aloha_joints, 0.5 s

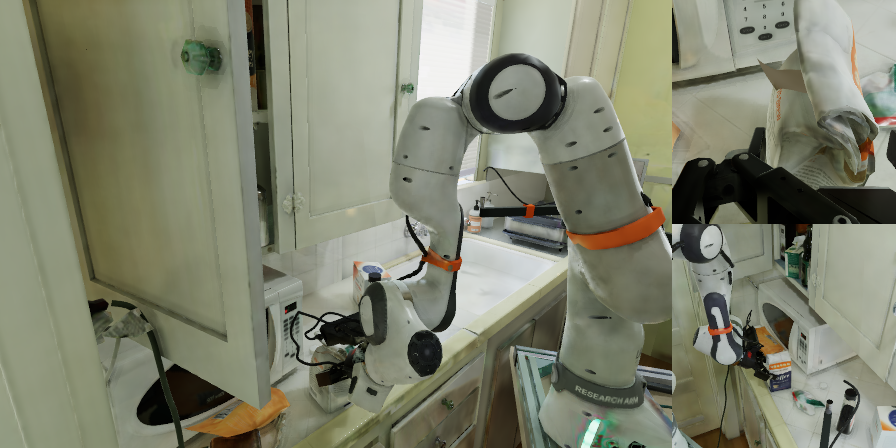R joints 1 24 7 -145 -123 132 -15, 481 -33 92, 60 -50 -62, -63 -77 1, 83. Camera 251 682 684, 30 -91 -30, -95 -31 0
[0.023, 0.415, 0.127, -2.538, -2.149, 2.310, -0.266, 0.99]

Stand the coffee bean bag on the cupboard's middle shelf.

[0.025, 0.451, 0.126, -2.514, -2.156, 2.308, -0.240, 1.00]
